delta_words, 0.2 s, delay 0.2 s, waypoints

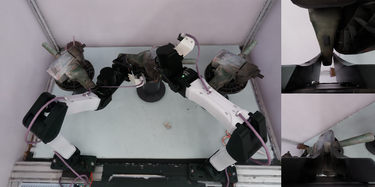R 79 654 583, 12 31 94, 85 46 -25, 24. L -98 729 632, 53 6 85, 11 98 -14, 39. Camera 967, -3 85 52, 100 4 0

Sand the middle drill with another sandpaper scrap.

R left 12 down 7 near 22 tipnear 2 ccw 3 close 24 L right 0 tipaway 0 close 39
